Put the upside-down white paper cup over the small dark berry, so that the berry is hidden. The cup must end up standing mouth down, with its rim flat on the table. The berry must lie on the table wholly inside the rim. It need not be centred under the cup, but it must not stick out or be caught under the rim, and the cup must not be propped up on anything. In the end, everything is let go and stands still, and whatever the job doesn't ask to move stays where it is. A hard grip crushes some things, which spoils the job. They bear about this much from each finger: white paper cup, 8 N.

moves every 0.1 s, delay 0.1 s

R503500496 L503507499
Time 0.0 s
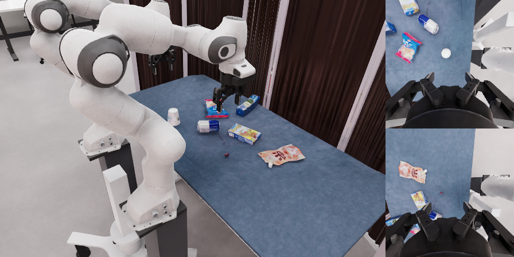C535 R533641481501600501420502440085e438560407 L459647578498600499419498441085e365559509

R507500491 L505513497
R515500481 L512531494
R520500474 L517544492
R524500469 L519556491
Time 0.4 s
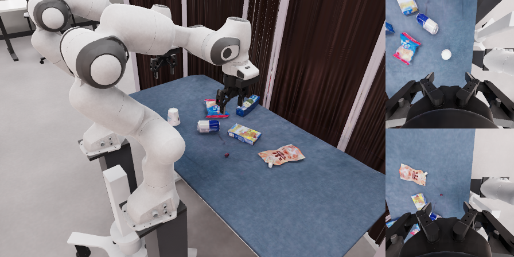C535 R537641476501600501420502440085e438560407 L462654576498600499419498441085e368558511

R526500467 L518558492
R528500466 L515557494501500498500
R529501465 L513557495
R526500469 L510550496
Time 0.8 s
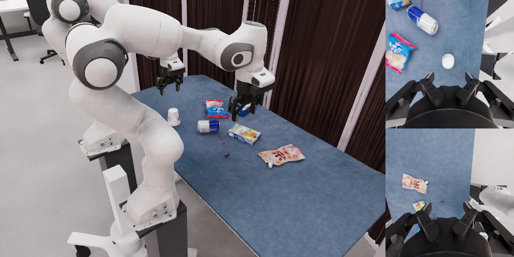C535 R547641462501600501420502440085e440560408 L468678573499600500419499441085e382553520

R522501473 L509543496
R516500481 L507526498
R511500487 L504517499
R506500494 L502505500
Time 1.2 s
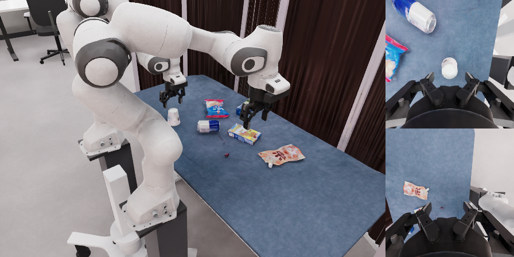C535 R555641452501600501420502440085e442558410 L470693572499600500419499441085e396552529

R502500498 L501502500
hold
hold
L500506500
L500512499
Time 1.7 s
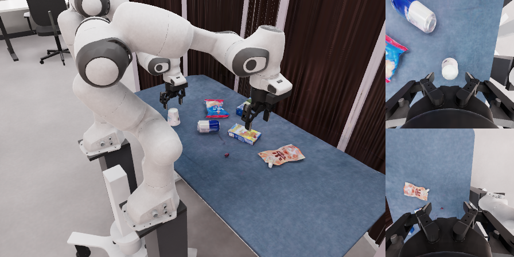C535 R556641451501600501420502440085e443558410 L471694572500600500419500441085e398552530

L500524499
L500531500
L500530501
L501525501
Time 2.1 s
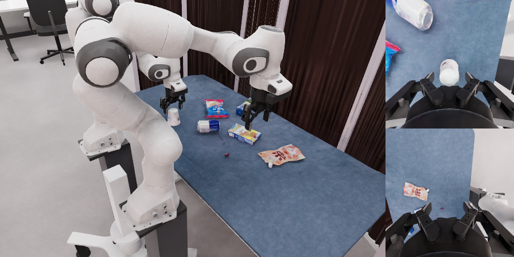C535 R556641451501600501420502440085e443558410 L470704571499600500419499441085e406553535

L502514501500500499473
L501510501500500500473
L500504501500500500477
L500501501500500500486
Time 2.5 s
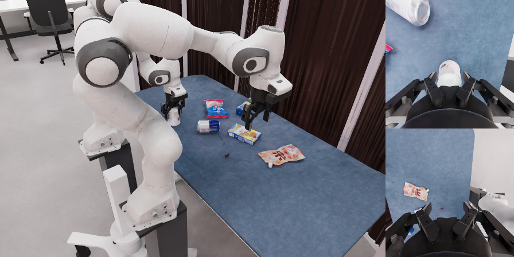C535 R556641451501600501420502440085e443558410 L470710572500600500419500441068e413555540

L501500500500500500495
hold
hold
L500496500
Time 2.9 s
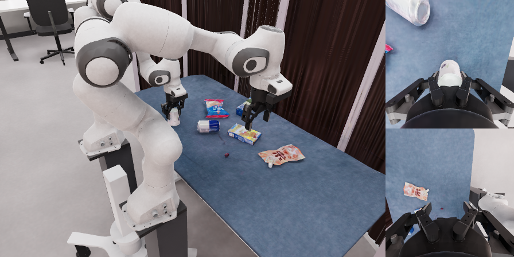C535 R556641451501600501420502440085e443558410 L470710572500600500419500441059e413555540

L500492500
L500479500
L500471499
L499461499
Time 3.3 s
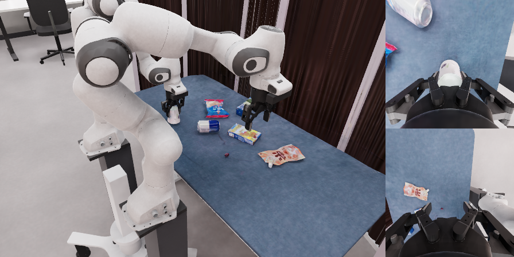C535 R556641451501600501420502440085e443558410 L471705572500600500419500441059e408554537

L499457498
L502462496
L505470493
L506486492
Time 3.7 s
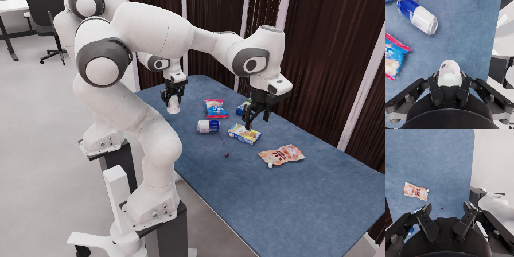C535 R556641451501600501420502440085e443558410 L471689571500600500419500441059e393552527

L506494492
L503499496
L502500498
hold
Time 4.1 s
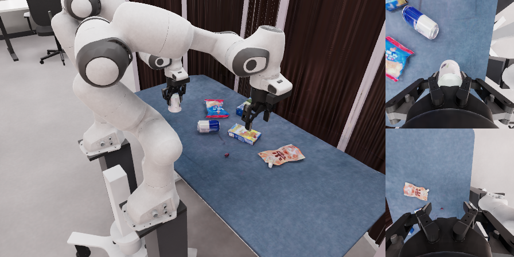C535 R556641451501600501420502440085e443558410 L473686569500600500419500441059e391552525

hold
L505500495
L510500490
L522500477
L531500468
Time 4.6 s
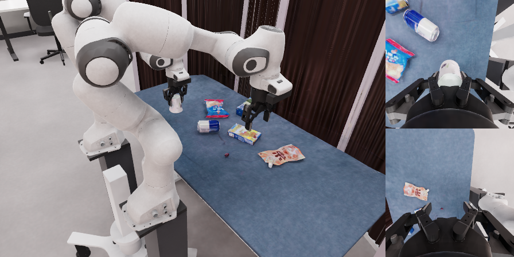C535 R556641451501600501420502440085e443558410 L476686566500600500419500441059e393552525

L538500460
L540501459
L540501459
L540500460
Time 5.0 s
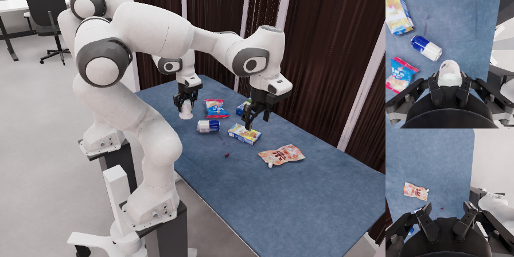C535 R556641451501600501420502440085e443558410 L491686550500600500419500441059e400552527

L539500460
L539500461
L540501460
L541500460
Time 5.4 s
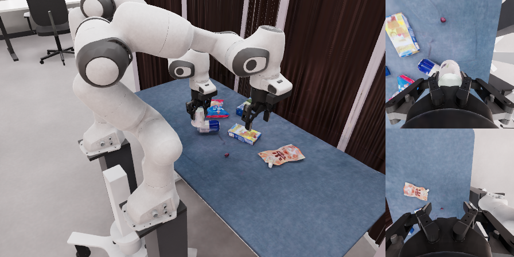C535 R556641451501600501420502440085e443558410 L507686533500600499419500441059e412554529

L540500461
L540500461
L540500461
L541500460
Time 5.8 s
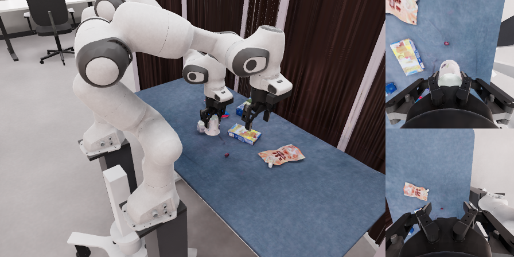C535 R556641451501600501420502440085e443558410 L523686516500600499419499441059e425559531

L538506462
L536513464
L523525479
L512531492
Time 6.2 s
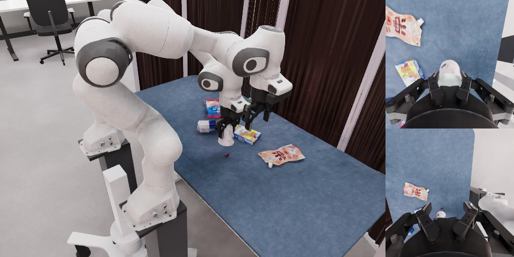C535 R556641451501600501420502440085e443558410 L537690500499600499419499441059e439566531

L502525502
L502515501
L501504499
hold
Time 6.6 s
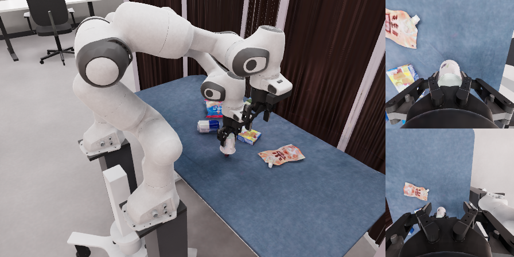C535 R556641451501600501420502440085e443558410 L539699499499600499419499441059e445571531

hold
hold
hold
hold
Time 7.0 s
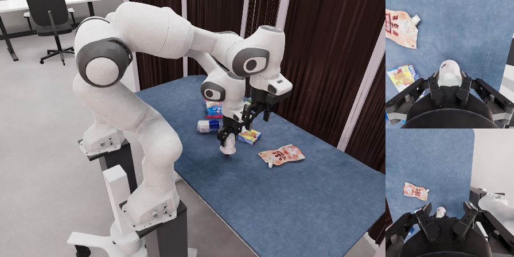C535 R556641451501600501420502440085e443558410 L539699499499600500419499441059e446571531

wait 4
L500507500
L500515500
L500524500
L501526500
L501518500
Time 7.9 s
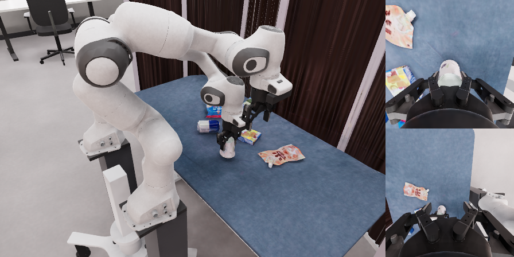C535 R556641451501600501420502440085e443558410 L539706499499600500419499441059e449574531

L501511500
L500504500501500500527
L500503501500500500527
L500502500500500500523
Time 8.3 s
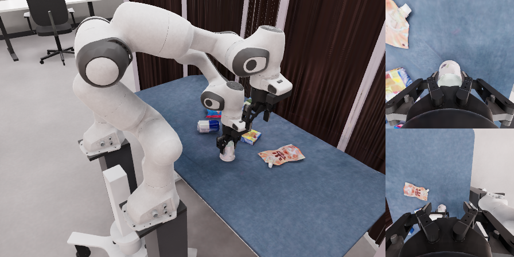C535 R556641451501600501420502440085e443558410 L539710499499600500419500441066e451576530

L500500501500500500515
L500499500500500500506
hold
hold
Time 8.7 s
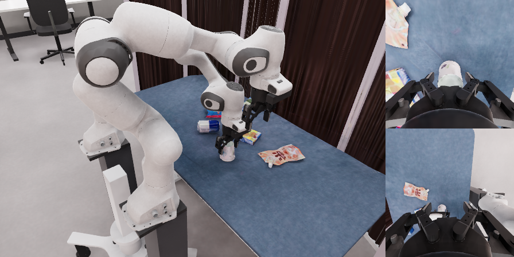C535 R556641451501600501420502440085e443558410 L539710499500600500419500441085e451576530

L499495500
L499491500
L499479500
L499470500
L499459500
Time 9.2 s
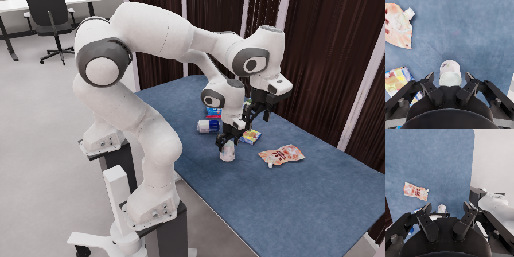C535 R556641451501600501420502440085e443558410 L539705499500600500419500441085e448574530

L498455500
L498459500
L498466500
L499480500
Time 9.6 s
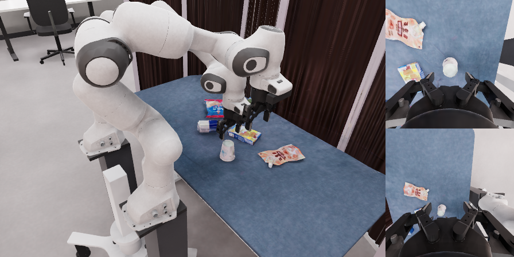C535 R556641451501600501420502440085e443558410 L539687499500600501419500441085e440567529

L499488499
L499496499
hold
hold
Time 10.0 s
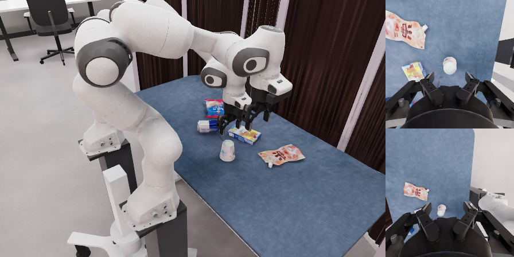C535 R556641451501600501420502440085e443558410 L539683499500600500419500441085e438565529

hold
hold
hold
hold
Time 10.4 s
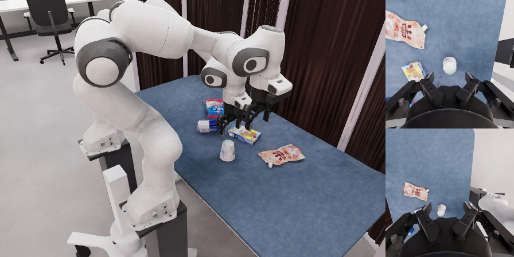C535 R556641451501600501420502440085e443558410 L539683499500600500419500441085e438565529

hold
hold
hold
hold
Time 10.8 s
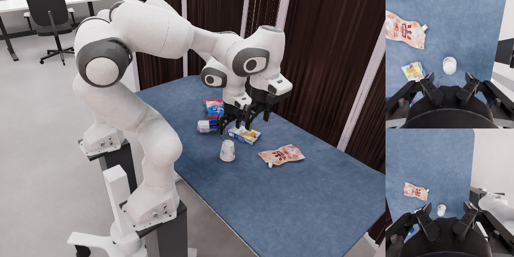C535 R556641451501600501420502440085e443558410 L539683499500600500419500441085e438565529

hold
hold
hold
hold
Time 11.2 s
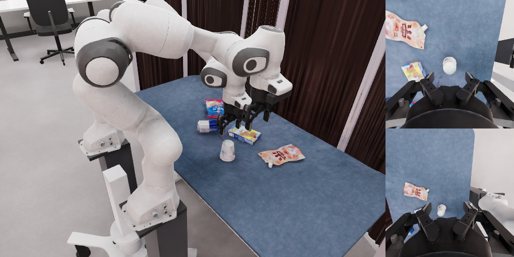C535 R556641451501600501420502440085e443558410 L539683499500600500419500441085e438565529

done
